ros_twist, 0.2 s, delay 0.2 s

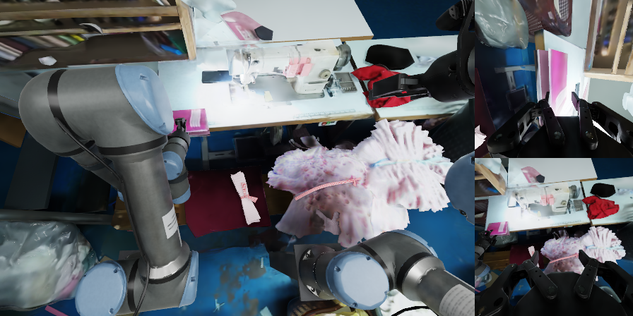R 370 -350 462, 46 1 -89, 0 -100 -1, 87. L 552 189 58, 82 2 -58, 58 2 82, 50. Camera 79 -1 810, 40 -3 -92, -3 -100 2

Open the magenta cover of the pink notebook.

right_twist: {linear: {x: 0.000, y: 0.000, z: 0.000}, angular: {x: 0.00, y: 0.00, z: 0.00}}
right_gripper: {position: 0.087}
left_twist: {linear: {x: 0.035, y: 0.009, z: 0.058}, angular: {x: 0.00, y: 0.18, z: 0.00}}
left_gripper: {position: 0.050}
